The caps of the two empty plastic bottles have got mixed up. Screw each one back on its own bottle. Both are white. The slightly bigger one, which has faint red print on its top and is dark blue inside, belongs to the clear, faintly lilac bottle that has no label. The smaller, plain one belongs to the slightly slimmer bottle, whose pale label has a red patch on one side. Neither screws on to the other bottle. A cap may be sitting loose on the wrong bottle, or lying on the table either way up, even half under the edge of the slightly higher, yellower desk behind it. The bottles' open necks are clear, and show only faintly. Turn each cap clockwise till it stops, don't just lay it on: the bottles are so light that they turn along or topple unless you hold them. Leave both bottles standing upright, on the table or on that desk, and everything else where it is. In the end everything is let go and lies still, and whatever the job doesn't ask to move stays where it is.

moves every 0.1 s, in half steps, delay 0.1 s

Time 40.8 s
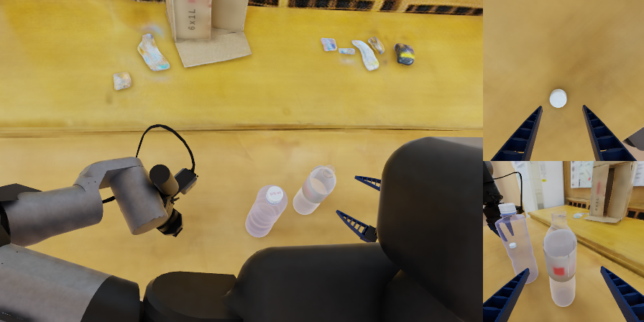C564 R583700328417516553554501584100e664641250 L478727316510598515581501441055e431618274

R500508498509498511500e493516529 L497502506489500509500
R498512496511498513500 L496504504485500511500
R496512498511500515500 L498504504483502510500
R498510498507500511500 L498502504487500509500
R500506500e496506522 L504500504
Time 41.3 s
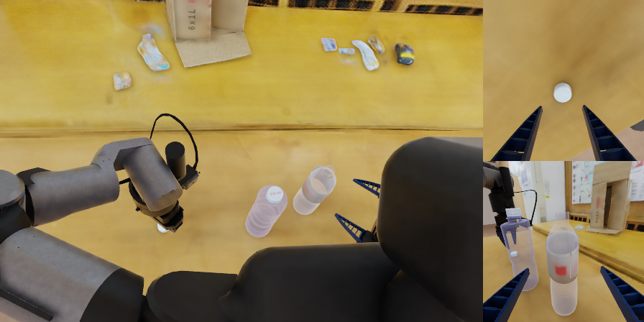C564 R583702327415502553553500585100e660648253 L476728316500600501580501440055e435621281

Re504496521 L506500503
L504500500
L504500500
hold
hold
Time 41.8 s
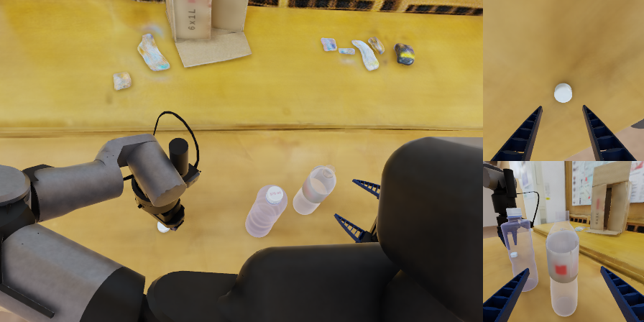C564 R583703327415501553553500585100e660649255 L476728316499600500580501441055e436622283

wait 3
R479498510 L502518500500500500495
R458496520 L504534500500500500495
R441494530 L500542498500500500495
R436496534e484518541 L498544498
R438496534e483516545 L498538496
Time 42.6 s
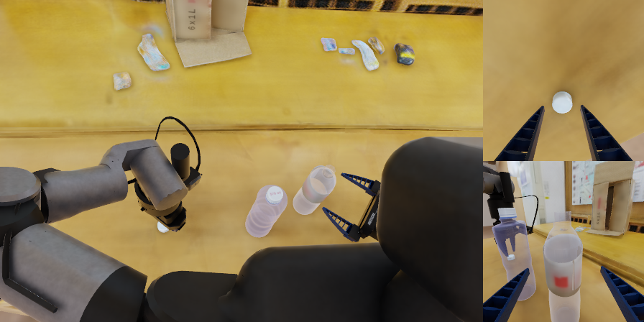C564 R574703332416501553553500584100e658651258 L477734317500600501580501441049e438625284

R445498527 L500528496
R466496519 L498516500
R485498507500498502460 L498506500500500500460
R496500502500500500460 L498502500500500500460
R498500500500500500460 L500500498500500500467
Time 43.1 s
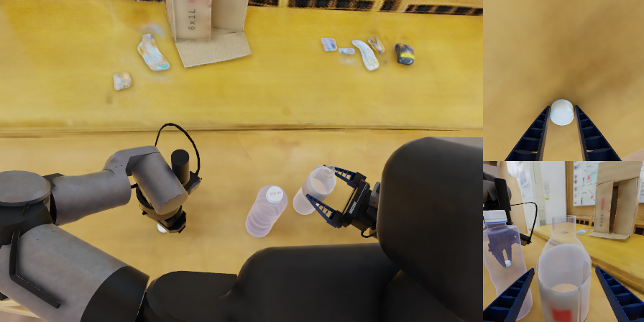C564 R566702337415500553553500585076e655654264 L477739317500600500580500441032e439629284

R498498500500500500460 L500500498500500500471
R500500500500500500460 L498500498500500500471
R500500500500500500460 L498500500500500500471
R500500500500500500460
R500482500 L500490500
